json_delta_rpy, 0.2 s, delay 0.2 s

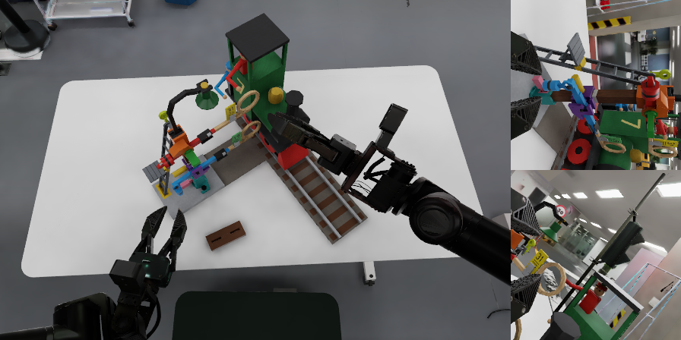R 505 -40 305, 55 83 7, 54 -30 -78, 48. L 368 191 117, 95 -16 -26, -16 -99 -1, 28. Camera 161 -12 856, 39 1 -92, 0 -100 -1

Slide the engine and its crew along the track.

{"right": {"position": {"x": 7.0, "y": -13.4, "z": -0.4}, "rotation": {"roll": -4.8, "pitch": -5.3, "yaw": 3.9}, "grip": 0.52}}
